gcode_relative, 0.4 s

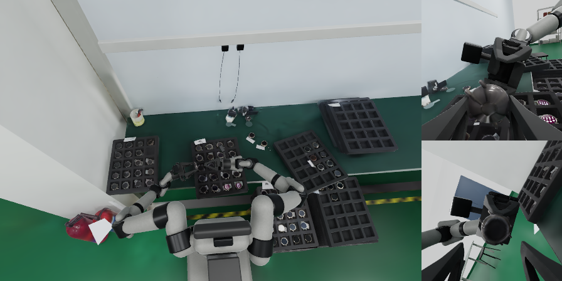R 391 33 181, 3 100 9, 41 7 -91, 57. L 386 96 178, 23 -96 16, -95 -25 -17, 39. Camera -90 33 1316, 49 -3 -87, -9 -100 -1

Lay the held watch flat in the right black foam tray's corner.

T1 G91 G1 X-0.5 Y5.9 Z1.1 A1.0 B1.9 C-0.3 S58.0
T2 G91 G1 X0.5 Y-2.8 Z-0.9 A-0.8 B-0.1 C0.0 S27.5
